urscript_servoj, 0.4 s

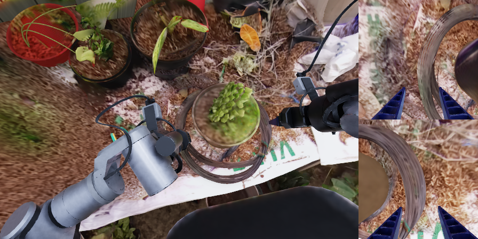R joints -33 -95 50 -115 -86 37 -53, 353 -324 69, 37 25 -90, -4 -96 -28, 53. L joints -45 28 -46 -117 32 92 14, 366 -5 70, 40 -25 -88, 2 -96 28, 52. Camera 146 29 810, 35 -8 -93, -22 -98 0
servoj([-0.5689, -1.6630, 0.8657, -2.0100, -1.4950, 0.6467, -0.9301]) # right
rq_move(124) # right
servoj([-0.7875, 0.4898, -0.8006, -2.0419, 0.5553, 1.6074, 0.2524]) # left
rq_move(127) # left

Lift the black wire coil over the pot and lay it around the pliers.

servoj([-0.5851, -1.5715, 0.8867, -1.9893, -1.3786, 0.6732, -0.8472]) # right
rq_move(126) # right
servoj([-0.7959, 0.4313, -0.8505, -1.9472, 0.4864, 1.5497, 0.2444]) # left
rq_move(129) # left
